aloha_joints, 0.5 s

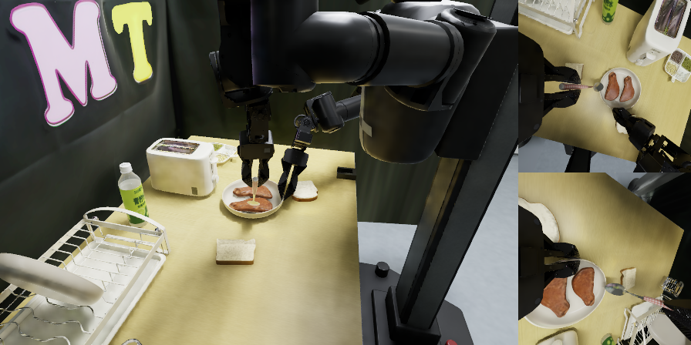R joints 4 -40 37 -122 25 27 52, 291 -47 40, 16 58 -80, 97 6 24, 3. L joints 72 133 66 -123 100 60 10, 348 117 192, 8 -22 -97, -95 -32 -1, 13. Camera 171 805 662, 20 -83 -52, -97 -23 0
[1.262, 2.325, 1.157, -2.152, 1.737, 1.052, 0.179, 0.14, 0.064, -0.704, 0.654, -2.136, 0.437, 0.466, 0.901, 0.03]

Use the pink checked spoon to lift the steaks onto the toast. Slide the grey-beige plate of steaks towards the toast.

[1.246, 2.532, 1.169, -2.008, 1.837, 1.099, 0.203, 0.00, 0.054, -0.661, 0.695, -2.141, 0.474, 0.505, 0.899, 0.00]
